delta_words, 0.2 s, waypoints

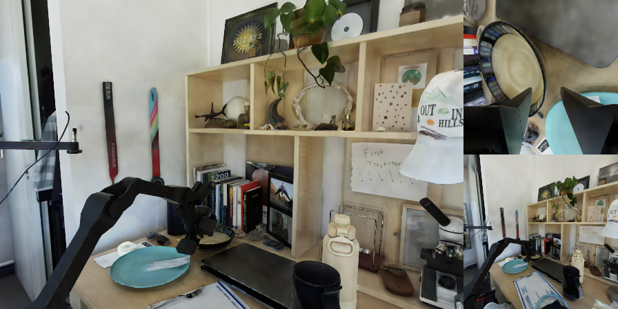R -119 425 907, 16 85 50, -27 52 -81, 38. Camera 507, 0 11 99, 100 0 0

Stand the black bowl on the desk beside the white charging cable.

R left 4 up 27 near 7 tipaway 0 close 1
